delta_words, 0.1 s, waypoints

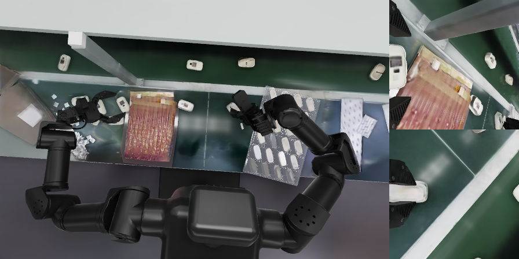R 199 958 91, -19 95 25, 79 0 62, 27. L -345 965 117, 70 62 35, 44 0 -90, 93. Camera 1007, 0 100 -1, 100 0 0

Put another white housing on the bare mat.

R right 1 away 1 tipaway 0 close 12 L down 4 tipaway 0 open 1
